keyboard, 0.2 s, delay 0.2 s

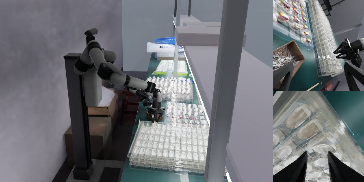R 117 743 1474, -10 98 -17, 76 19 62, 31. L 96 727 1798, 61 15 -78, -26 -89 -37, 79. Camera 859, 0 34 94, 100 0 0

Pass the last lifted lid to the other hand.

R> r2 w2 i1 e7 l1 L> a3 r3 s12 k5 q1 j2
